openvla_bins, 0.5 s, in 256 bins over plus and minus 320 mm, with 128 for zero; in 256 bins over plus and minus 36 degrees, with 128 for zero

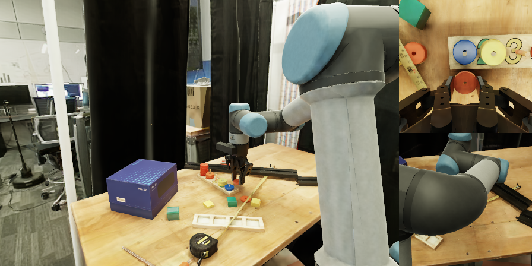R 156 184 884, 3 97 24, -58 -18 79, 33. Camera 444, -3 -97 -25

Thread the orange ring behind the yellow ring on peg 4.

128 127 128 128 128 128 51
